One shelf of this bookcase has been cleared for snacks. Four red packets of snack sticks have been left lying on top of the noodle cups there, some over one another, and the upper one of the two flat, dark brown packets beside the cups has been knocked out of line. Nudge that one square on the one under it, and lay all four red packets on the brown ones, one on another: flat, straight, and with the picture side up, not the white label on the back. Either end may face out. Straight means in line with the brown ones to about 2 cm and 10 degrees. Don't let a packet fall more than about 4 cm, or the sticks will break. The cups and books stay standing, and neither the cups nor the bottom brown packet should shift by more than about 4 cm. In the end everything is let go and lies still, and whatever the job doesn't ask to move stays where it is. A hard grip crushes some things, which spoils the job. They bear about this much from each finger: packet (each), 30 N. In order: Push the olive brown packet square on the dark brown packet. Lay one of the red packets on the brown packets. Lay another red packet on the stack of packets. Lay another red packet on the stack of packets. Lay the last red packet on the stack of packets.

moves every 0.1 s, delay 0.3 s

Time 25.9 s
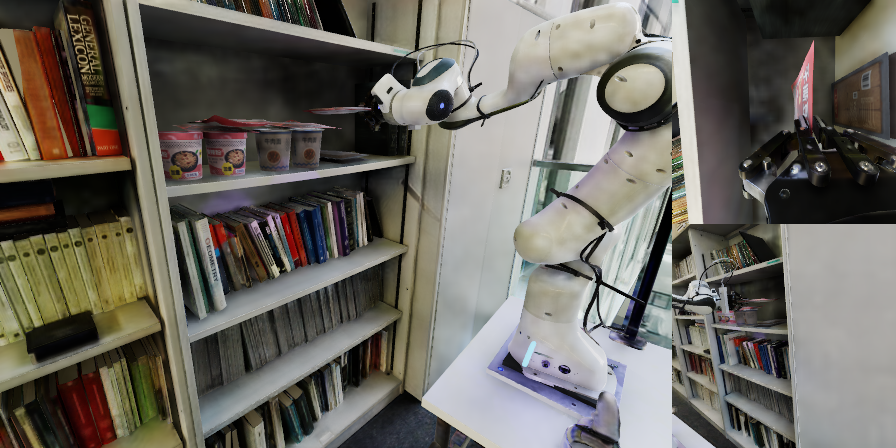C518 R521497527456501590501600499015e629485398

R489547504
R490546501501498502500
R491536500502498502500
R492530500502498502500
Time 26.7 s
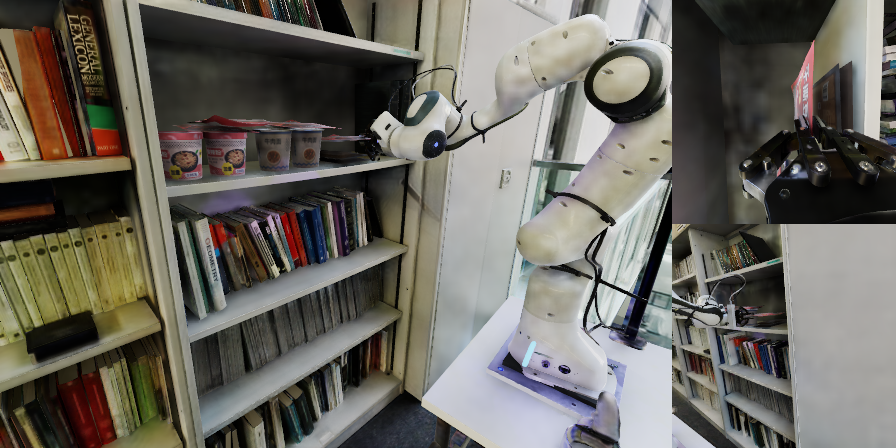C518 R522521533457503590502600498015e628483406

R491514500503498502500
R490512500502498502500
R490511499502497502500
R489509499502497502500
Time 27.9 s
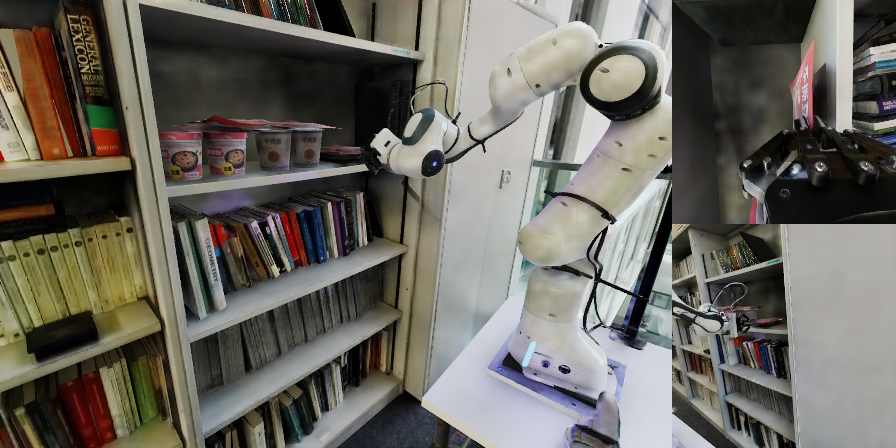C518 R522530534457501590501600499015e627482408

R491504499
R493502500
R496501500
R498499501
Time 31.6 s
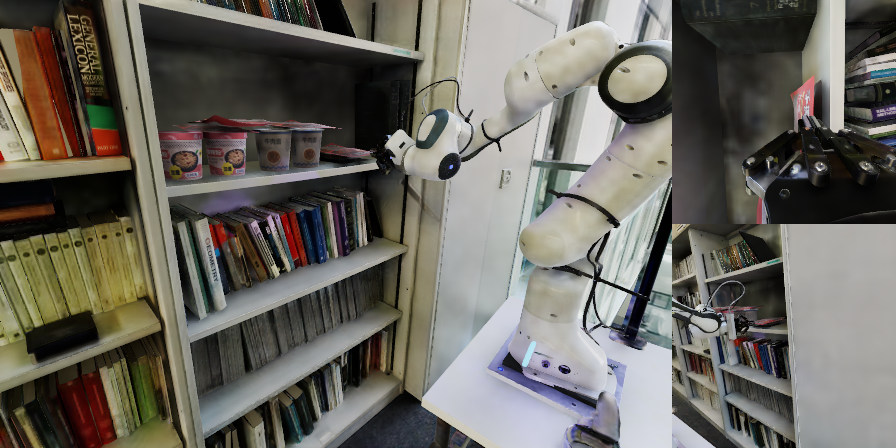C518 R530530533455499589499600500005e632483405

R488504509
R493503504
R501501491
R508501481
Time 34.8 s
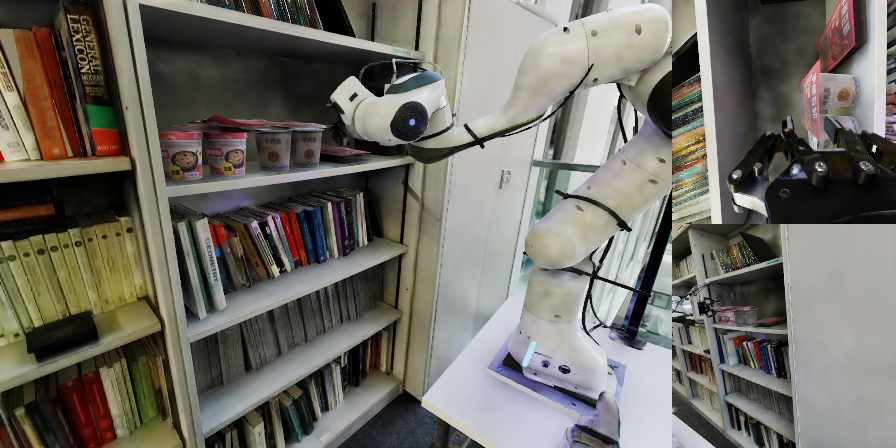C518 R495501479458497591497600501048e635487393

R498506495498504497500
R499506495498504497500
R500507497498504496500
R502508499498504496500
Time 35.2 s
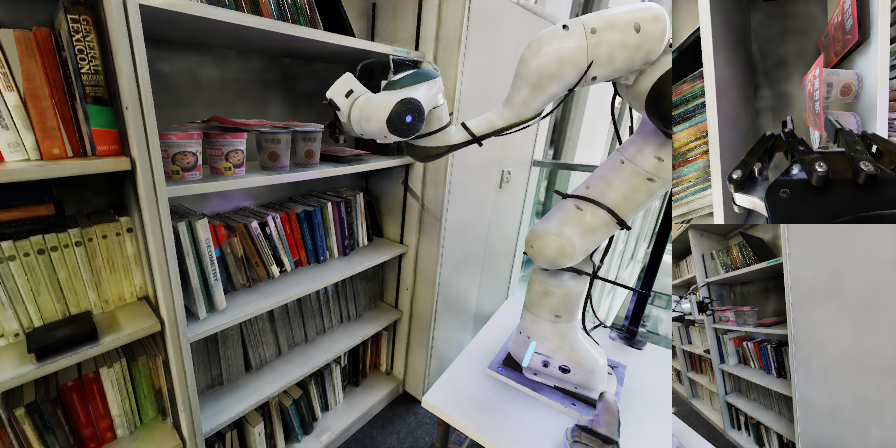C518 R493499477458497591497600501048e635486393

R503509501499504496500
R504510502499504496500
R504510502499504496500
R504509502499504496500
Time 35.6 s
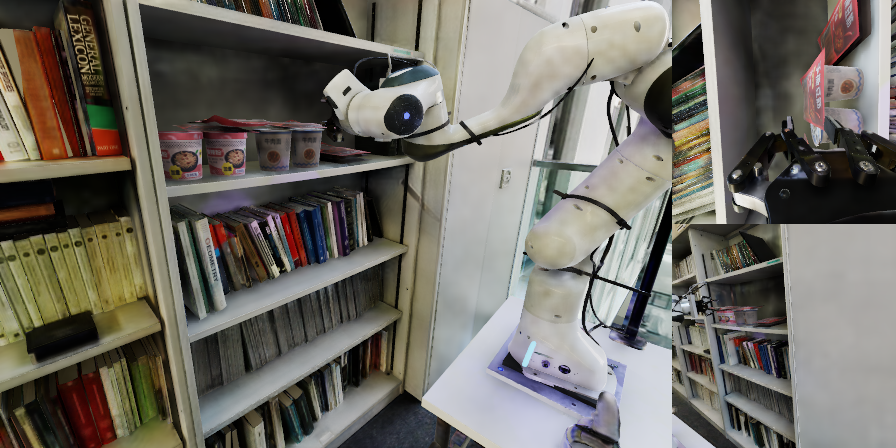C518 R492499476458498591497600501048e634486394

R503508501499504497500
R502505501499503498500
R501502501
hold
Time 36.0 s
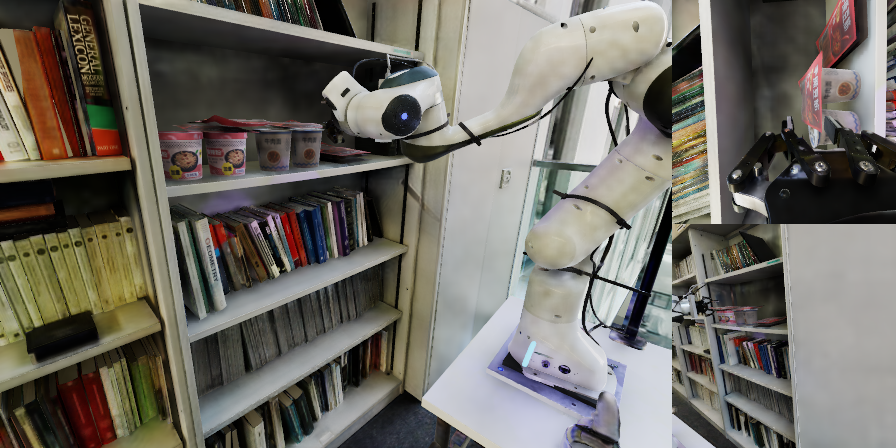C518 R492500476460499592499600501048e634486394

R500499501
R500499501
hold
hold
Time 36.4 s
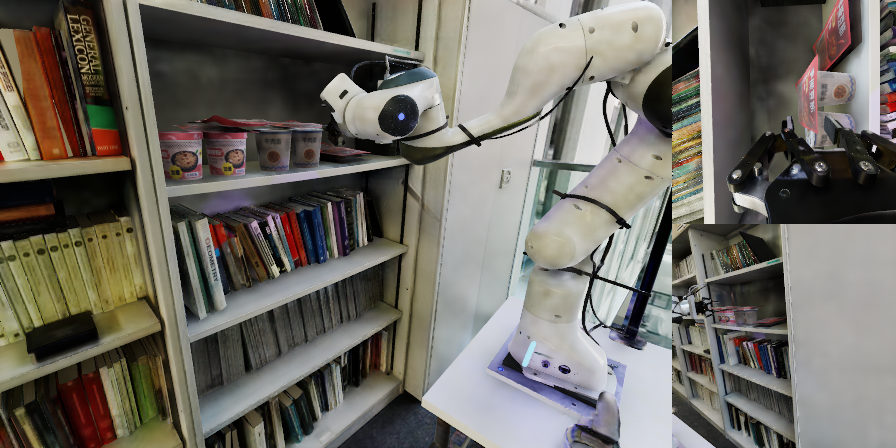C518 R493501476462500592500600500048e633486394

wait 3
R497507506
R495513512
R490522522500498501500
R485527530
R486521524501497502500
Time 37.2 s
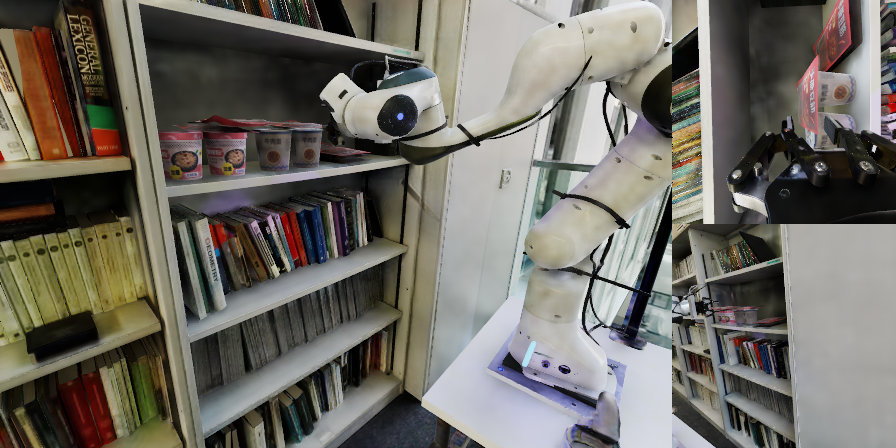C518 R493502477462500593501600500048e632486395

R484516525500497502500
R481509525501496502500
R479502527501496502500
R478501529501496502500
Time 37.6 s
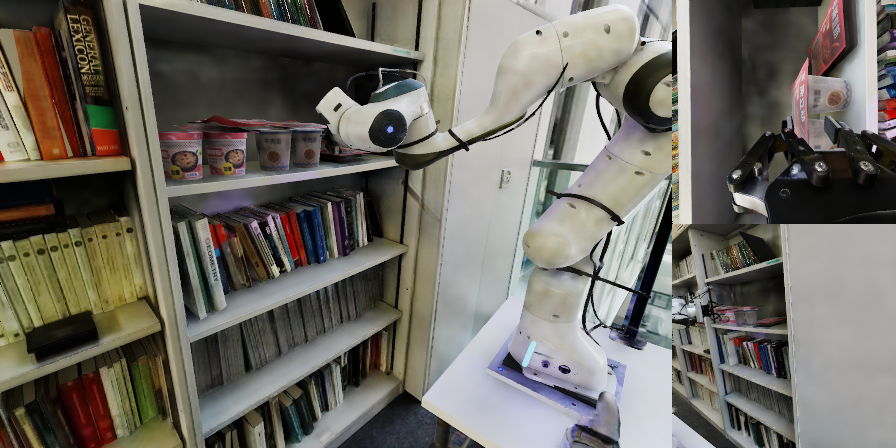C518 R491508485464501593502600499048e628485398

R478501527500496502500
R478501525500495502500
R480501520500495502500
R483501516500495502500
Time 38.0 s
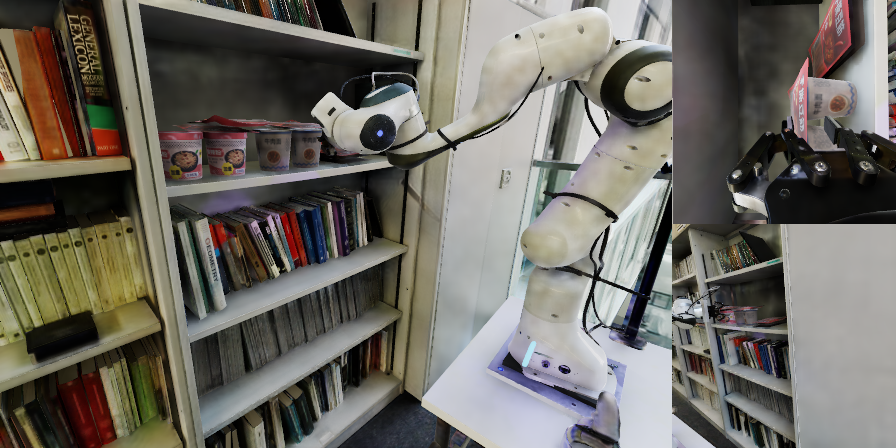C518 R488509493464501593502600500048e623483404

R486501509500495502478
R489501503500495502478
R491501499501495502481
R493501498501496502491
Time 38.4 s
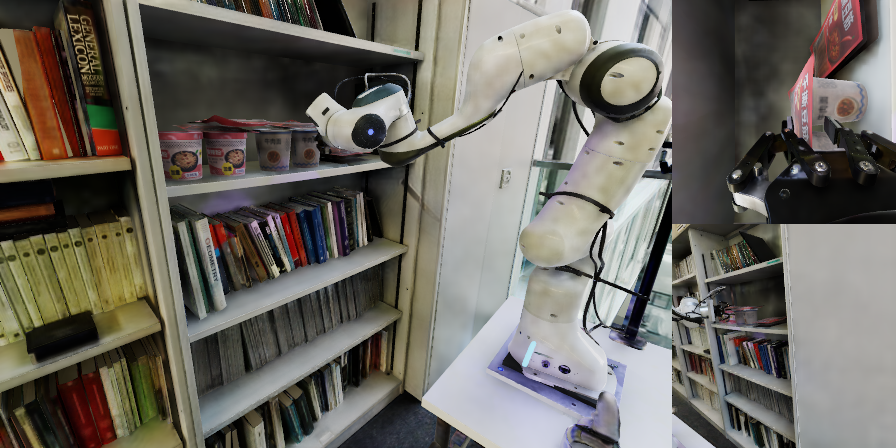C518 R485509500464501593502600500046e619483409

R494501497501496502500
R494501497501496502500
R495502498500496502500
R497502499
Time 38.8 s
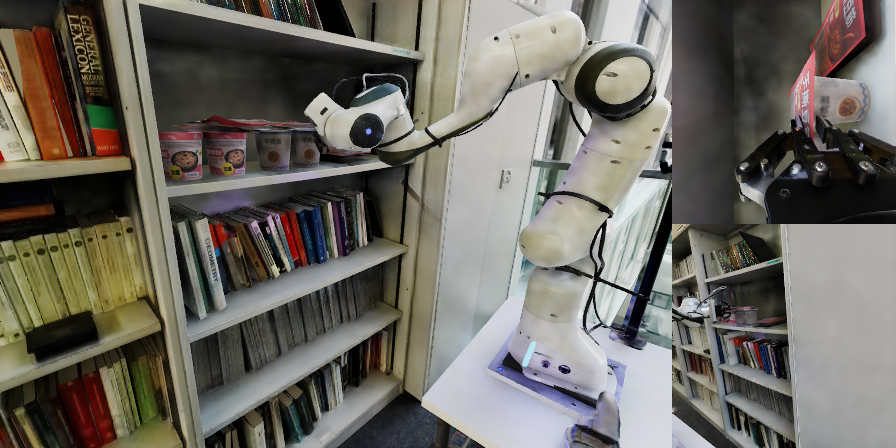C518 R484509501464501593501600499025e618483411

hold
hold
R502500501
R502494500
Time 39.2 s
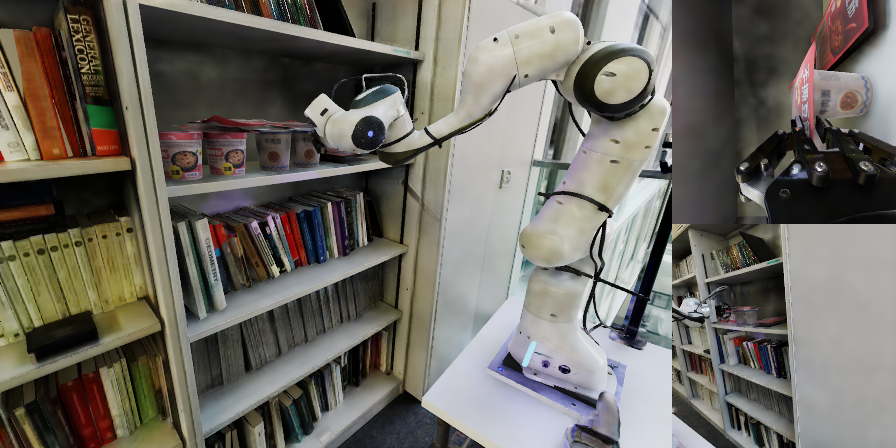C518 R482509500461500592500600500025e618483411

R502488499
R502477498501500500489
R502467498501501499489
R502464497501501499492
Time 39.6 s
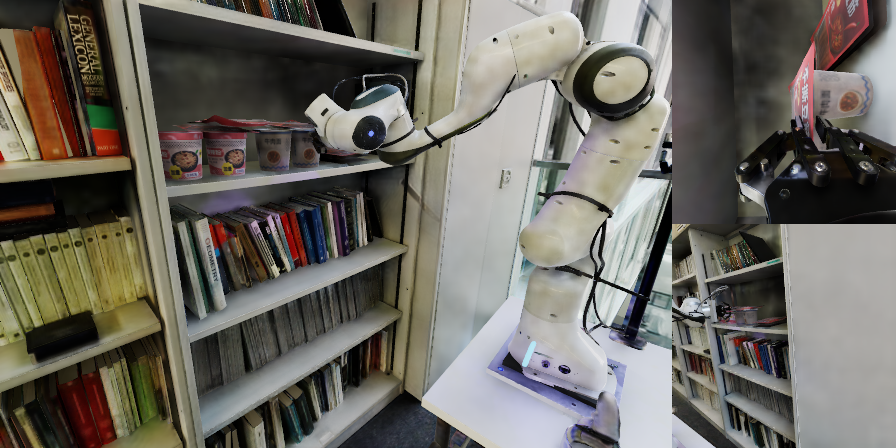C518 R482509501460500592499600499025e618483411

R503464497
R503473496
R504483496
R504490496499501497500
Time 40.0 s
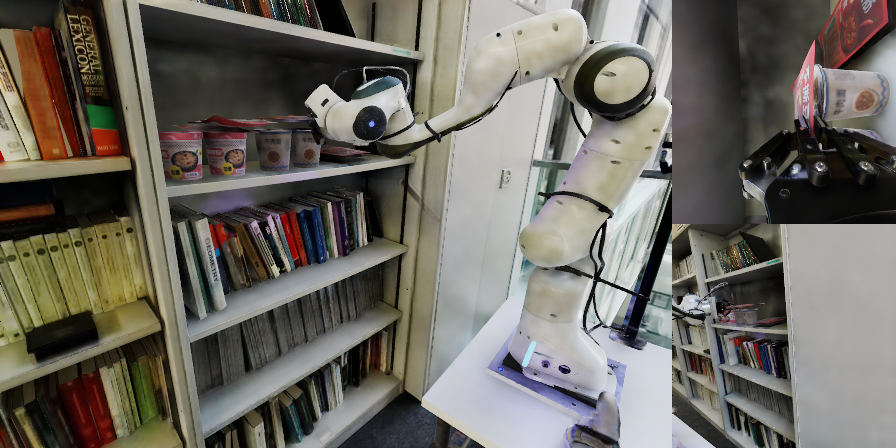C518 R481503501460499592498600501015e619483411

R504494497499501497500
R504494497499502497500
R504494497499502498500
R503494497
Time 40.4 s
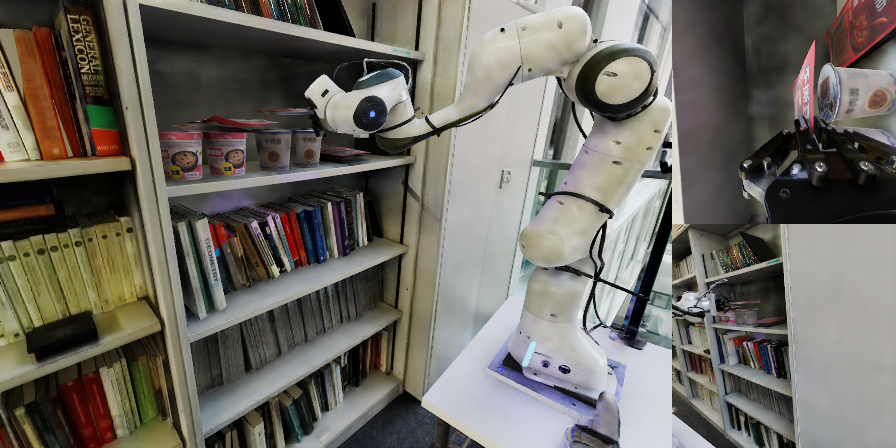C518 R481499501459498591498600501015e619483410

R503495498
R502498499
hold
hold
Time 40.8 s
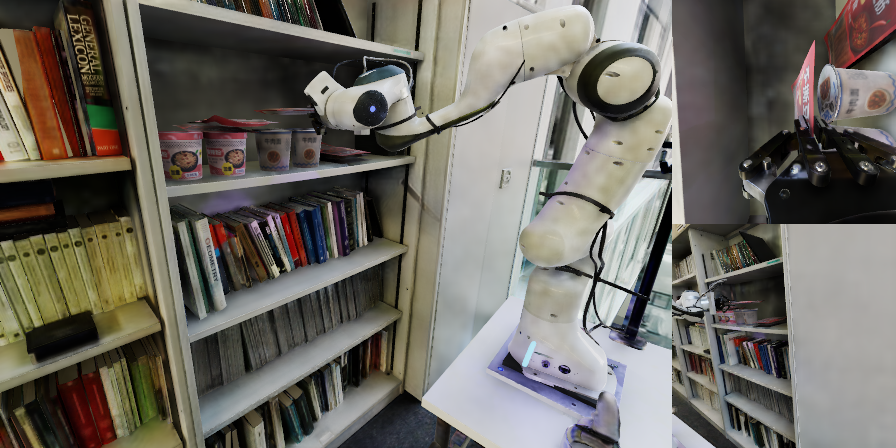C518 R482497500460500592499600500015e620483410

R501501501
R501501501
hold
hold
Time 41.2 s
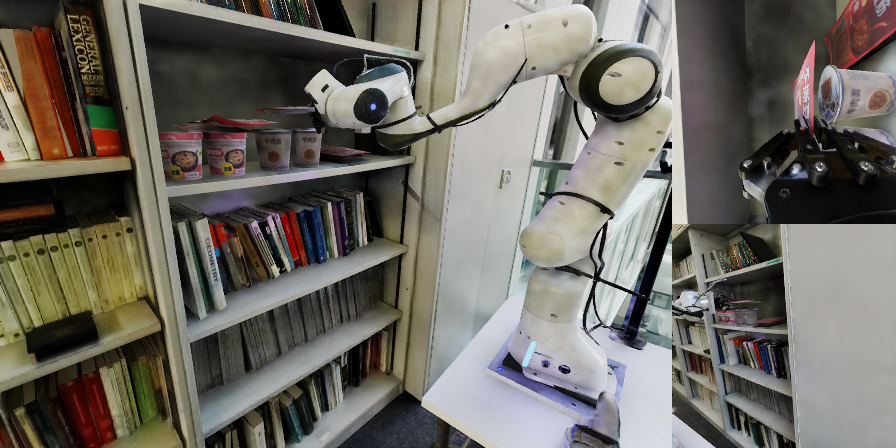C518 R482497500460500592500600500015e620483409

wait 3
R499502500
R499502500
R510503510
R521504520500499500500
R522503520
R528500523501497500500
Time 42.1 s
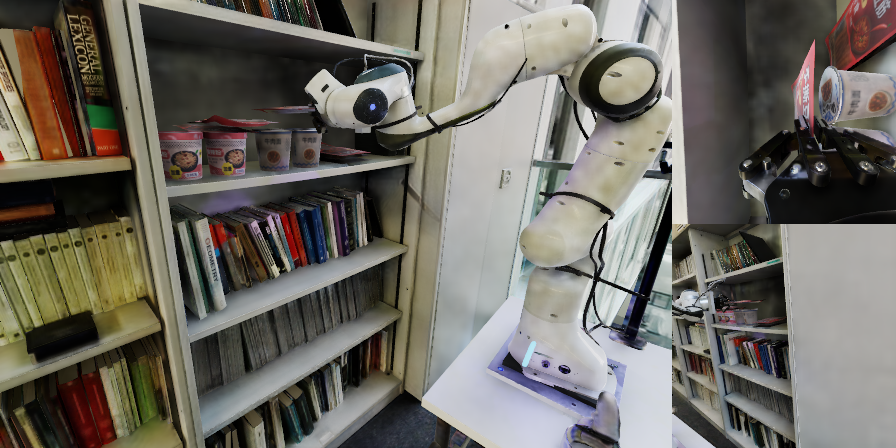C518 R483497501461500592500600500015e620483409

R532497523502496501500
R537497525502495501500
R530498518502496501500
R531499518501496501500
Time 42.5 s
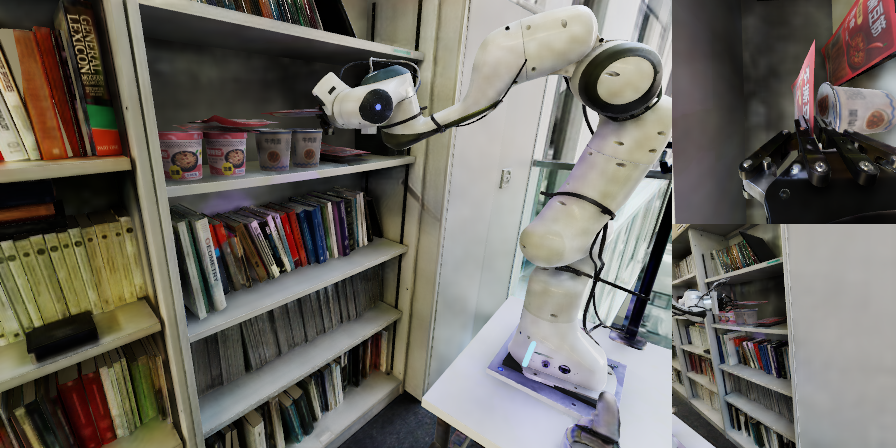C518 R488498508462502593501600498015e622482409

R532499519501496501500
R536500523501495502500
R530500519501496502500
R531503519501496501500
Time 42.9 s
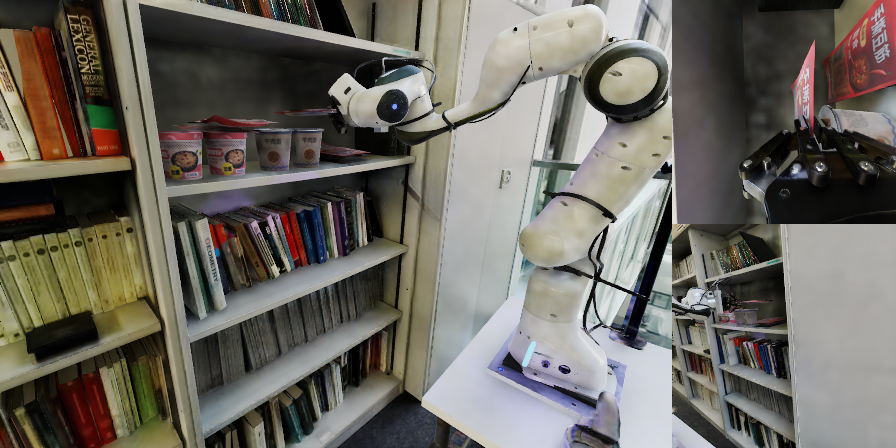C518 R497498516461502592501600499015e625483407

R532505519501496501500
R536506523500496501500
R530506518500496501500
R528514516500496501500
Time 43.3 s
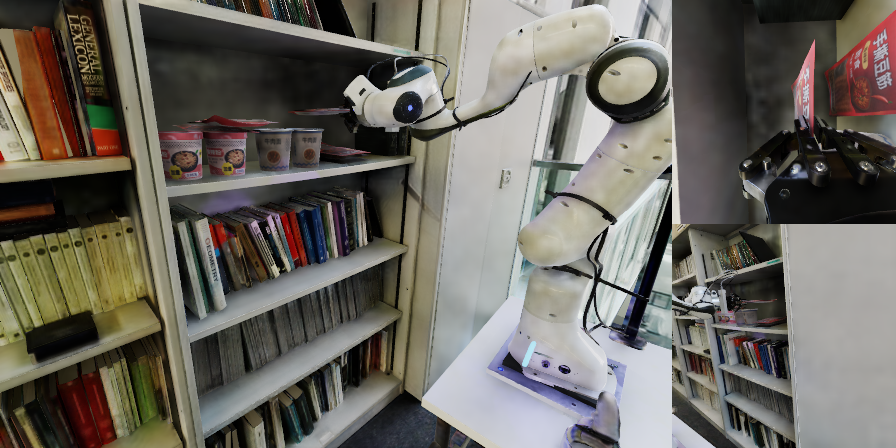C518 R505497523460500591501600500015e627483406

R526523514500496501500
R526530514499496501500
R520539509498497501500
R511544502498497501500
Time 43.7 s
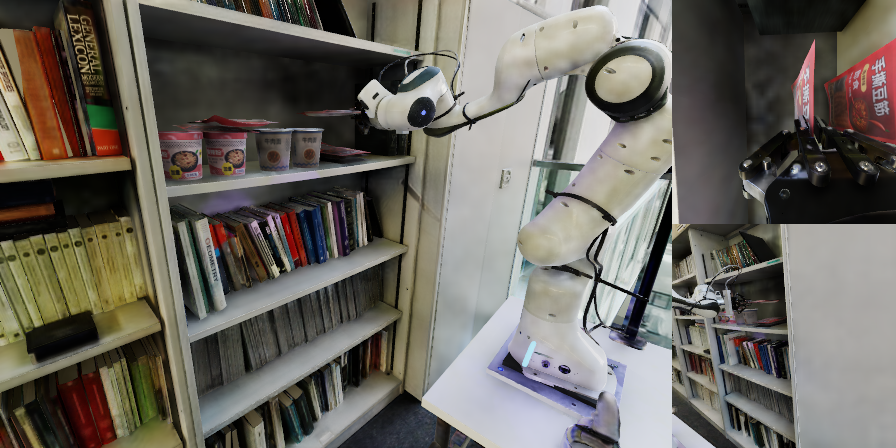C518 R514499531458499591501600501015e629483406

R504540497498496501500
R500537496500497501500
R500532497500497501500
R500525498
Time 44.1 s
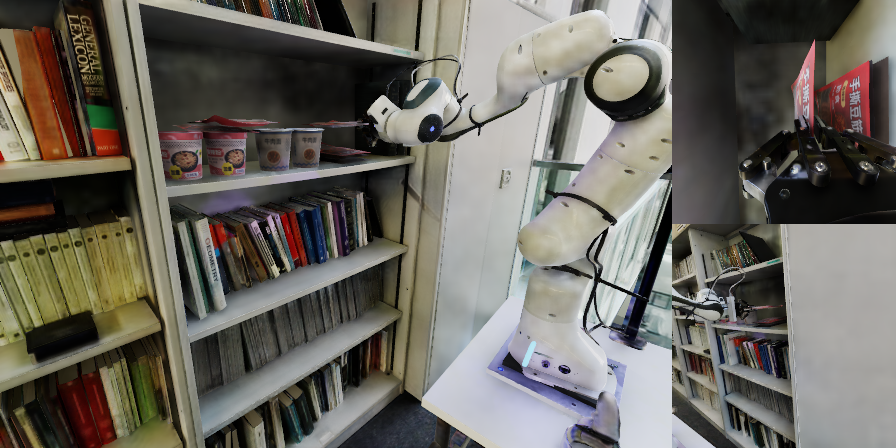C518 R520510535457500590501600500015e629482407

R500522498
R500518499
R500516499
R500515499
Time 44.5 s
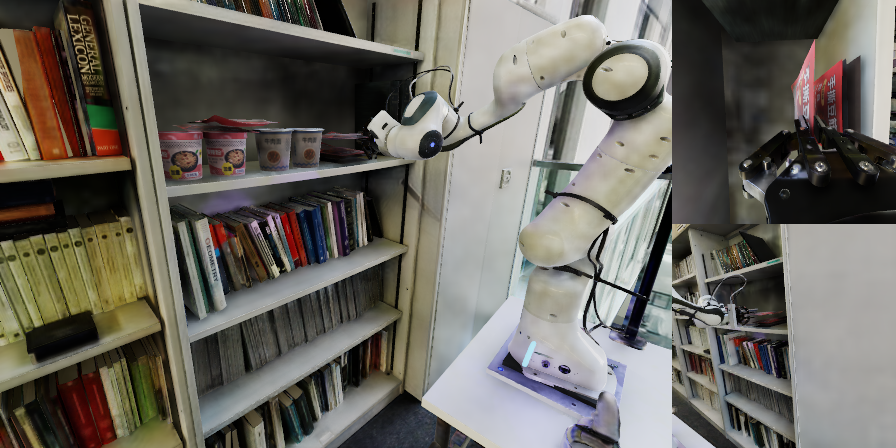C518 R520519534456501590501600500015e629482409

R500513499
R500513498
R500512498
R499512498
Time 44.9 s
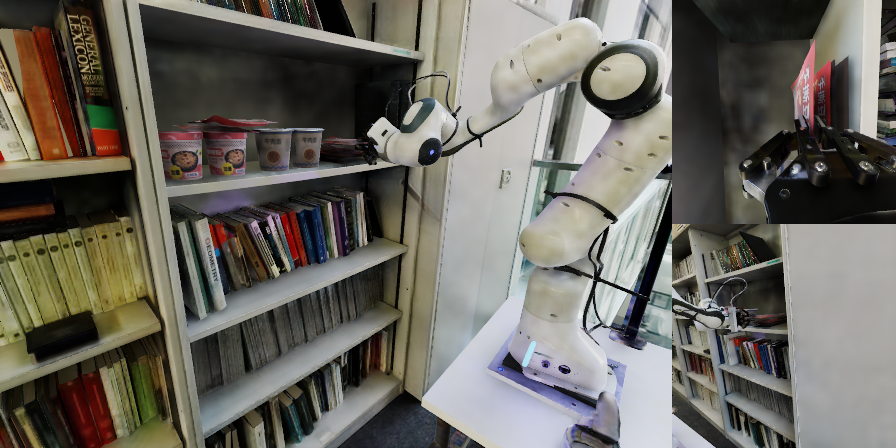C518 R520523534456501590501600500015e628482410

R499509498
R499507498
R499506498
R499506498
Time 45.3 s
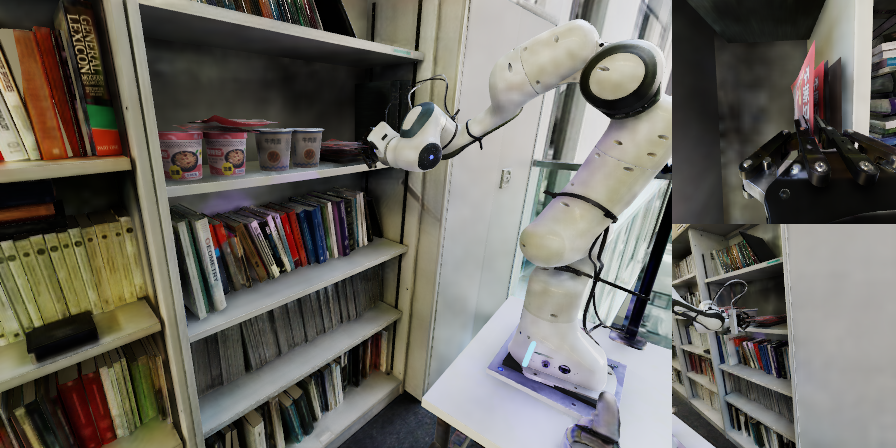C518 R520526534457500590501600500015e628482410

R499506498
R499506498
R499505498
R500504499
hold
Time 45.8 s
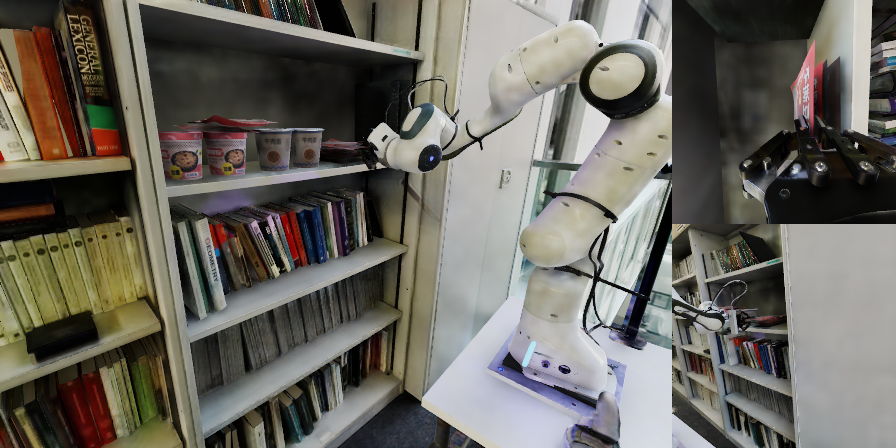C518 R520526534456500590501600500015e628482410

hold
hold
hold
hold
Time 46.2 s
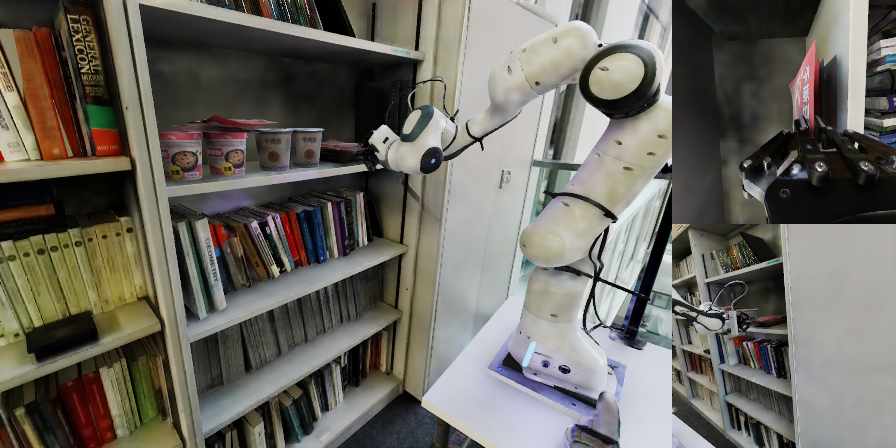C518 R520527534455500589500600500015e628482410

R500501500500500500527
R500503500500500500527
R506502494500500500524
R512502489500500500515
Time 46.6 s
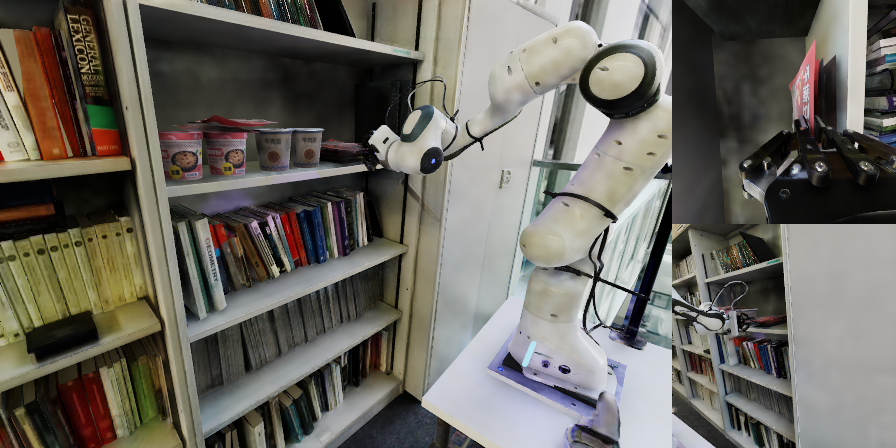C518 R520527534455500589500600500016e628482410

R523500483500500500506
R530498479
R534496478
R532495480
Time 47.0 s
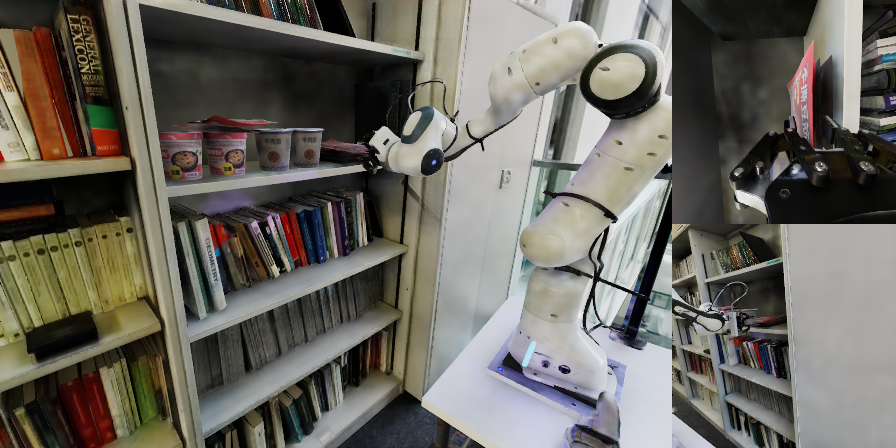C518 R520529533454501589500600499042e629482409

R530496485
R526498489
R523499493
R519500494
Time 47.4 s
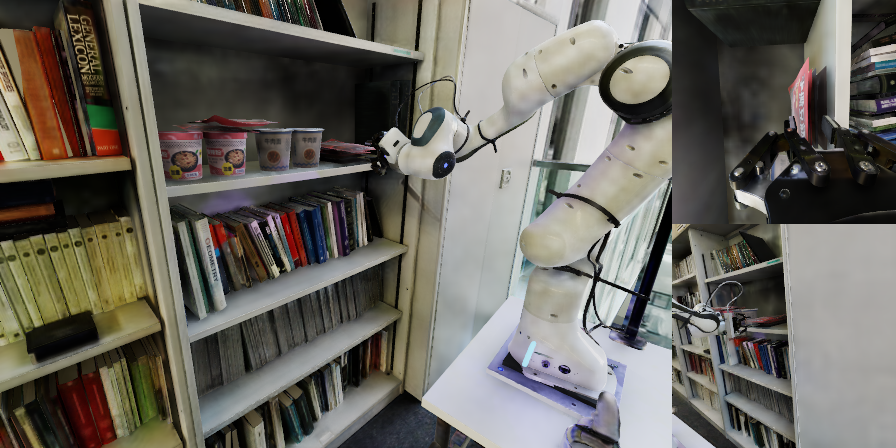C518 R527528529455499589500600501042e633483403

R517500494
R514500494
R513499496498499500480
R512499499498499500480
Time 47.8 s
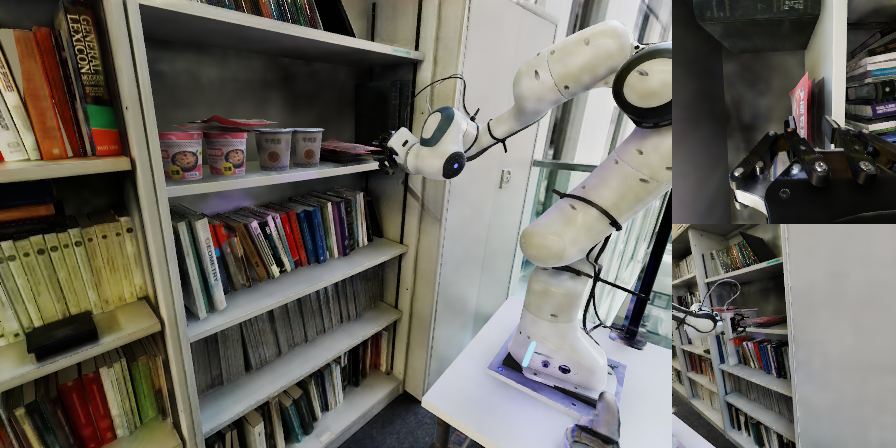C518 R533528528455498589499600502042e636485399

R509499499498499499483
R506500498498499499493
R504500496
R503500495
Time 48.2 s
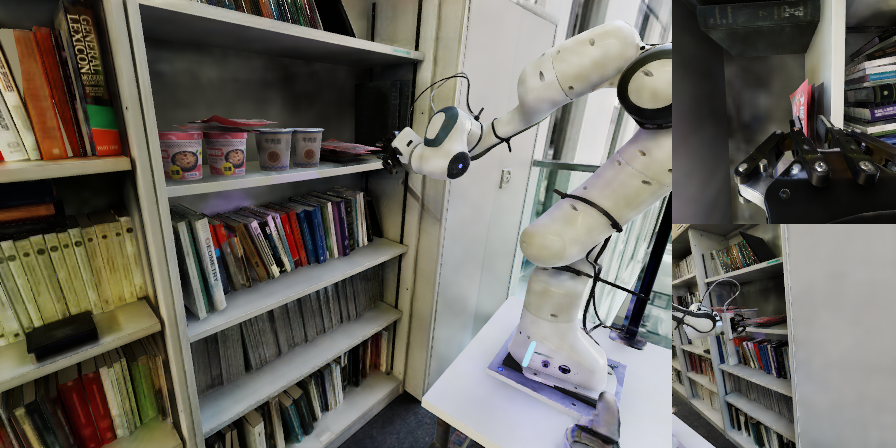C518 R535528528455498589499600502025e637485398

R503500495
R503500495
R504499496
R503499497
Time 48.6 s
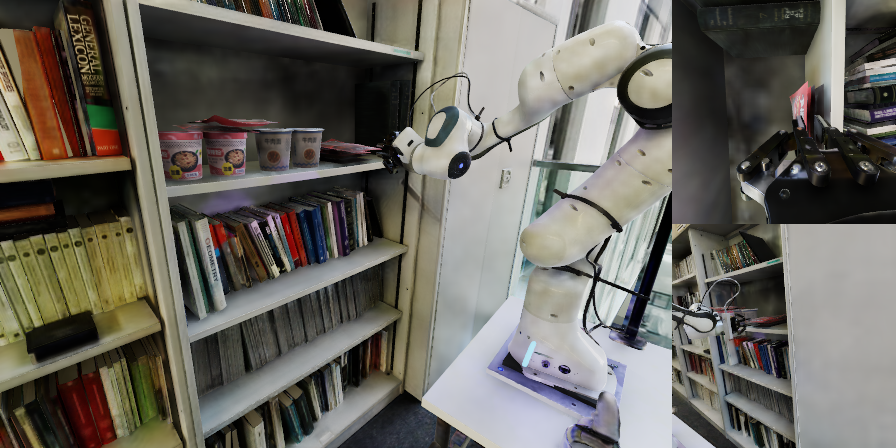C518 R536528528455498589499600502021e637485398

R502499498
hold
hold
hold
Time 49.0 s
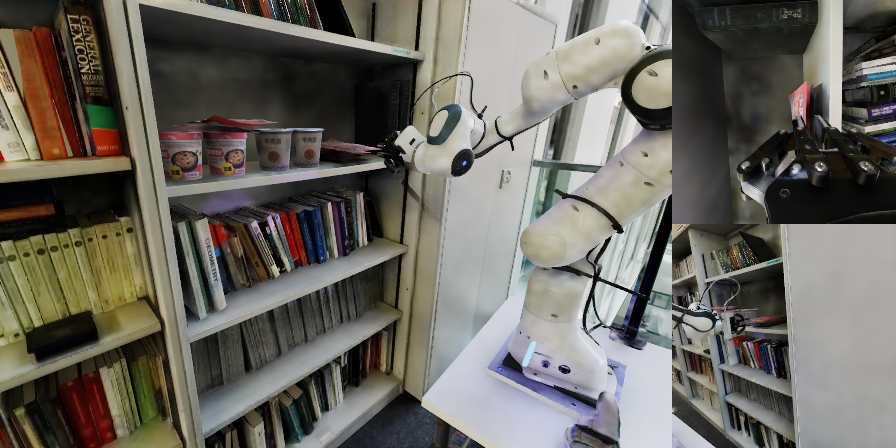C518 R537527527454500589499600500021e639485397

hold
hold
hold
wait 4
R497500504500501500484
